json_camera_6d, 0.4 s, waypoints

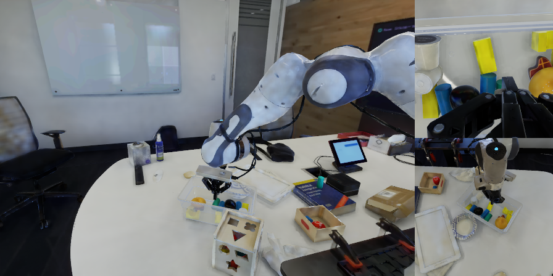R 35 256 933, -5 93 35, -94 -16 29, 0. Camera 669, 2 -94 -34
{"arm": {"position": [0.035, 0.256, 0.933], "rotation": [-0.330, 0.319, -0.888, -0.943, -0.158, 0.293], "gripper": 0.000}}

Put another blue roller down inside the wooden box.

{"arm": {"position": [0.021, 0.271, 0.949], "rotation": [-0.318, 0.338, -0.886, -0.948, -0.131, 0.290], "gripper": 0.000}}
